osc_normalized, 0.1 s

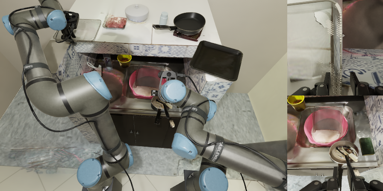R 374 -44 343, 56 0 -83, 0 -100 0, 19. L 687 510 416, 26 0 -97, -97 -1 -26, 36. Camera -106 32 1018, 57 3 -82, 7 -100 1

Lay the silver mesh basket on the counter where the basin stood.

[0.000, 0.000, 0.000, 0.000, 0.000, 0.000, 0.57, 0.001, -0.001, -0.008, 0.000, 0.000, 0.000, 0.18]
